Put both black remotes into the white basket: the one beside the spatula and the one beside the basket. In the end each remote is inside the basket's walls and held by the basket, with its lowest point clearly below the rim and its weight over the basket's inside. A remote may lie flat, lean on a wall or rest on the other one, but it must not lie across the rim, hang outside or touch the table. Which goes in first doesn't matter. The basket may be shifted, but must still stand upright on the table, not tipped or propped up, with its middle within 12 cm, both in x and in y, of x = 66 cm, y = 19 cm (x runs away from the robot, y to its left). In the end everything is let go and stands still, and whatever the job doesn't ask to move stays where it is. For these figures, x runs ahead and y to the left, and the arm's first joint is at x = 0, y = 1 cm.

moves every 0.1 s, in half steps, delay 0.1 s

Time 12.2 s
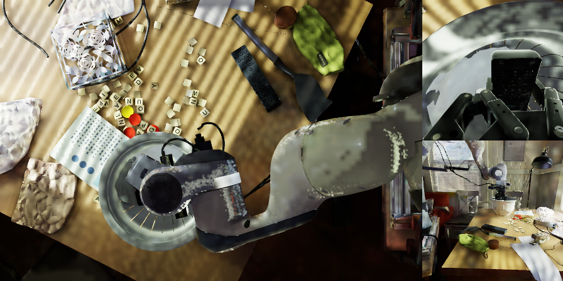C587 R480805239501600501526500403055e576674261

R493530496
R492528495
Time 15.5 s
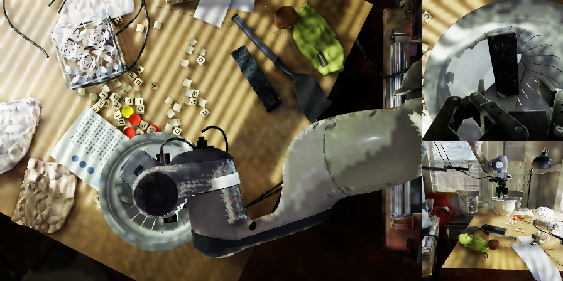C587 R477787239498600500508500400075e583667263

R564472559500538496500
R573492568500534496495
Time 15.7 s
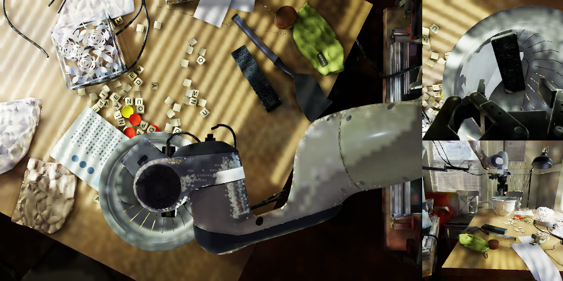C587 R479782243498600500497500400075e586665264

R579500569499532497495
R581504575499532497500
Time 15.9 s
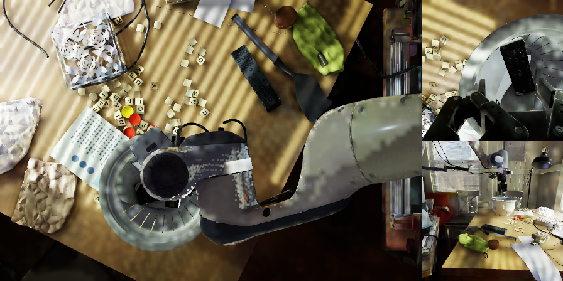C587 R483782248500600501489501401072e589662265

R565502558498522499500
R562504558497524501500
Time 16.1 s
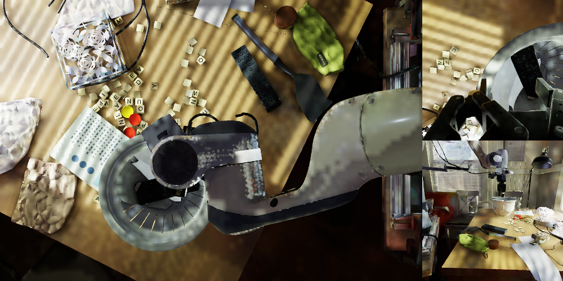C587 R488782253501600501481501402070e592660267

R563508561496528502500
R569514570498532503500
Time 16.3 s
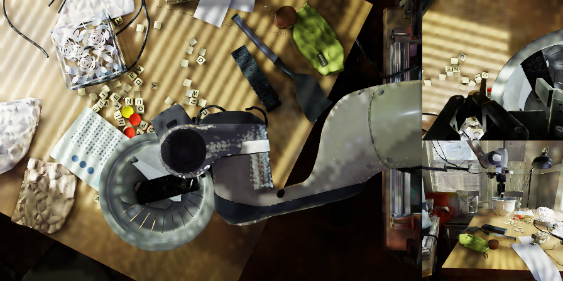C587 R491782258501600501475501403070e595659268

R559512556499524502500
R561514557499524502500
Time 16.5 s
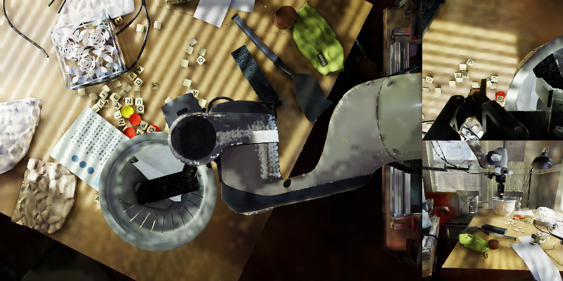C587 R495783263501600501468501405070e597657270

R561516560499528502500
R565522569499532502500
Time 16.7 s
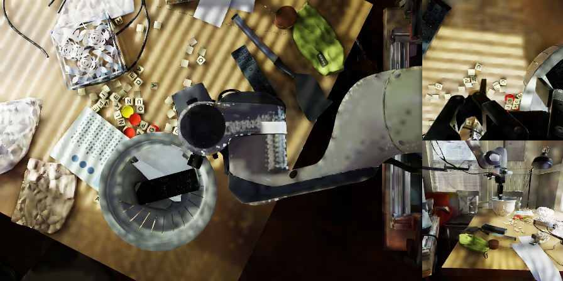C587 R498784267501600501462501407070e599656271

R554518558499524502500
R555522559499524502495
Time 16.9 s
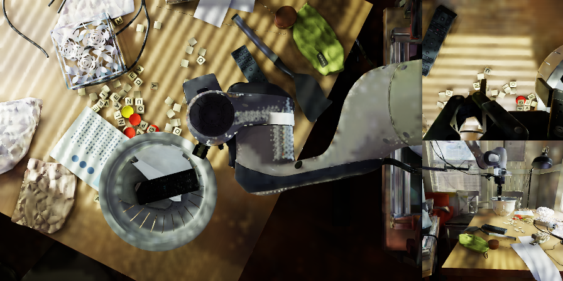C587 R502786272501600501455501411070e601656272

R555526559499526502495
R563532566499530502500
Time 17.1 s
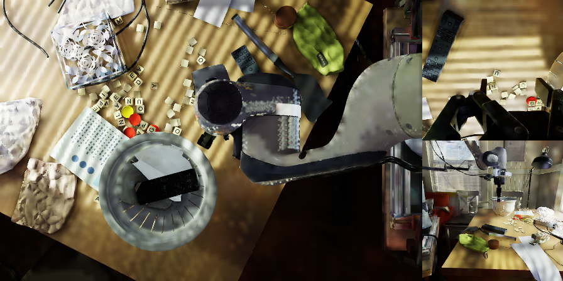C587 R505788276501600501450501413067e602655273

R552526552499524502500
R553526555498526503500
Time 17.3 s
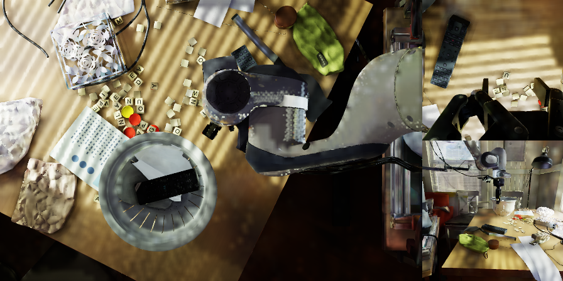C587 R509790281502600501444501417065e603655274

R553528555498528503500
R559532563498532503500
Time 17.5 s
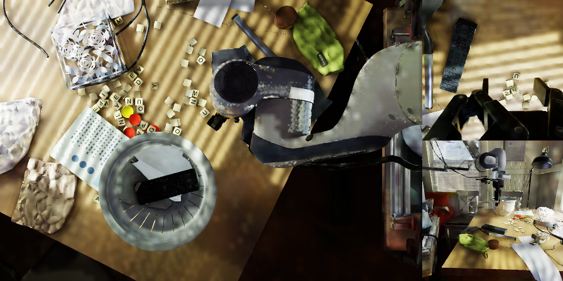C587 R512792285501600501439501421065e604654275

R549526550499524502500
R551530551499526502495
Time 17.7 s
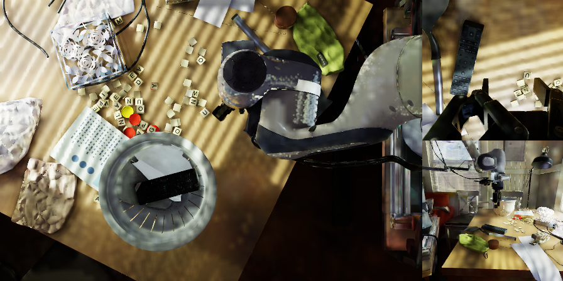C587 R515795290501600500433501426065e604654276

R549536550499528502495
R554544558498532503500
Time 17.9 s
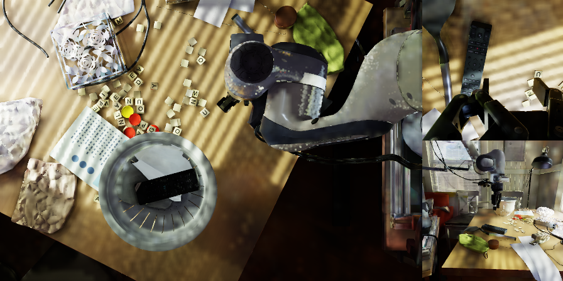C587 R518797294501600501428501430062e605654277

R542536546499524502500
R537548542499520502500
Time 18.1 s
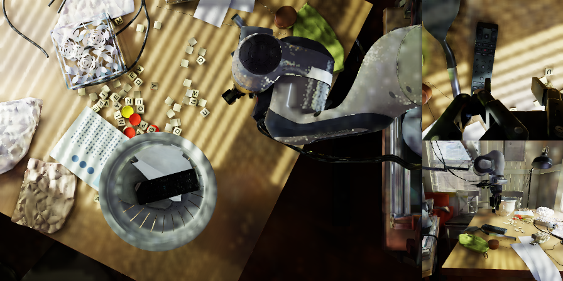C587 R522800297501600500423501436060e605654278

R530554535499518502500
R527562532502516501500
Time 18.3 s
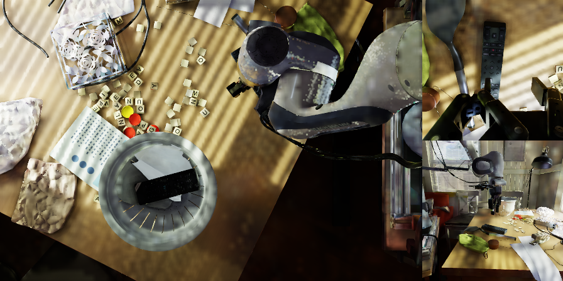C587 R524802300500600500420500440060e604655279

R525562532502514501500
R518546523500508500500
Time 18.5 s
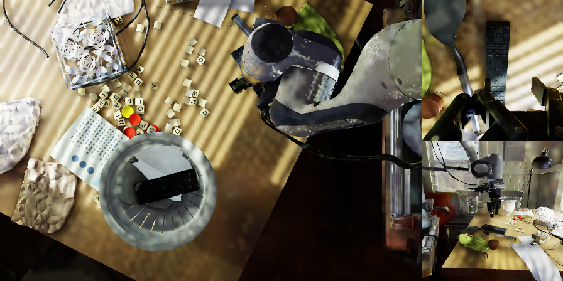C587 R526806302500600500418500443060e602656279

R513540517
R507534511
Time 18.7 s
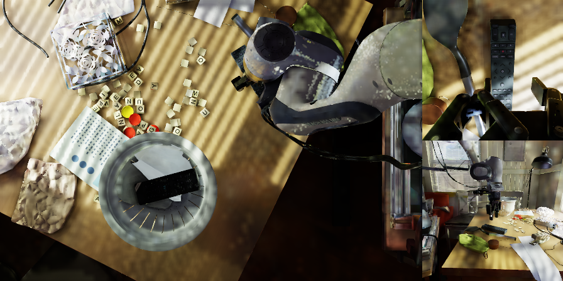C587 R527809304500600500416500446060e599657279

R504532509
R504532509
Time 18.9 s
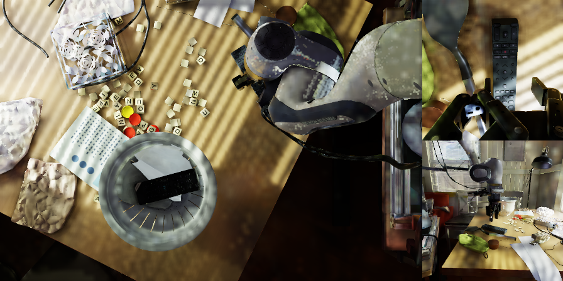C587 R528811304500600500415500447060e598657279

R504532509
R504530509
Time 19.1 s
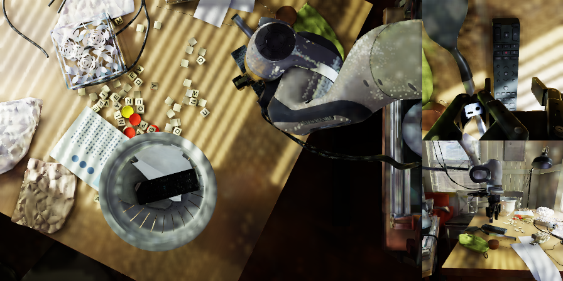C587 R528813304500600499415500447060e596658279

R502530508
R502526508
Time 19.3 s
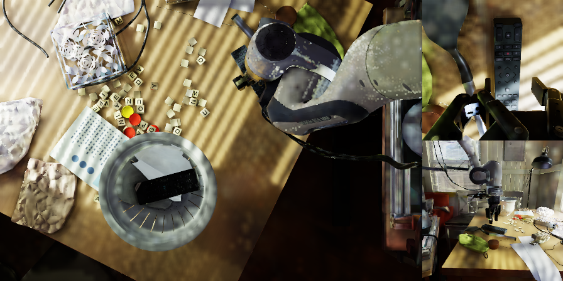C587 R528814305500600499415500447060e595659279

R499520509
R499516509
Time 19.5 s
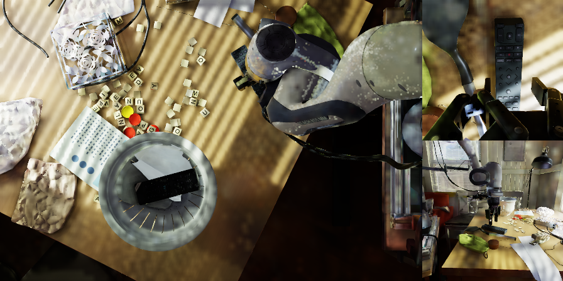C587 R529816305500600499415500447060e594659280

R497510508
R497508508
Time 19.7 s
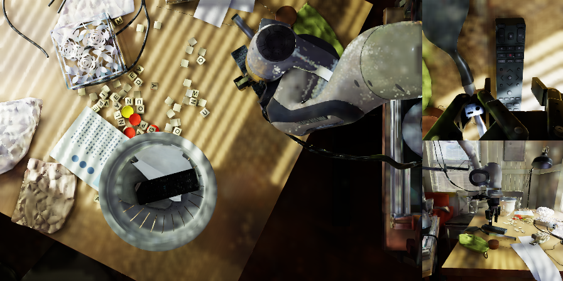C587 R529816305500600500415500447060e593660280

R496508507
R496508507
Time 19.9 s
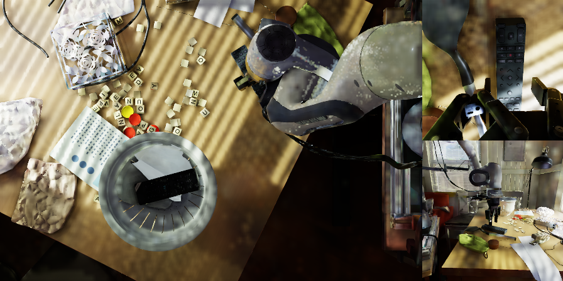C587 R529816305500600499415500447060e593660280

R496508507
R497506505
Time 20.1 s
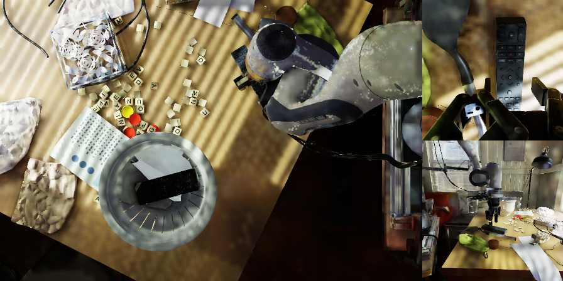C587 R529817305500600499416500446060e593660280

R498504503
hold
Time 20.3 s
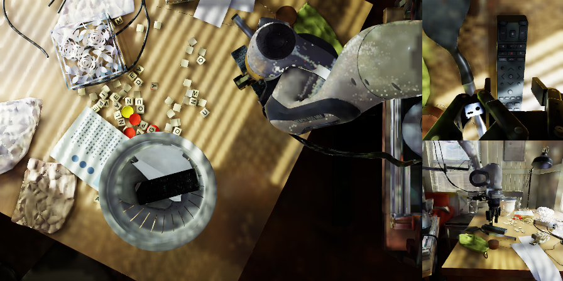C587 R528817306500600499416500446060e592660280

hold
hold
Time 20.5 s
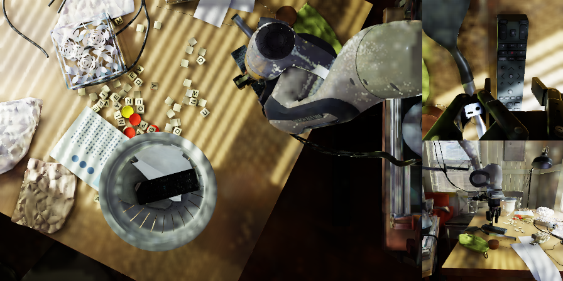C587 R528818306500600499416500445060e592661280

hold
R499516497
R499536494503498499500
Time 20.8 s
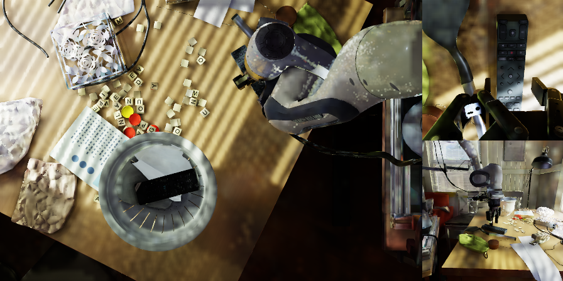C587 R528818306500600499416500445060e592661280

R500546496
R501552498
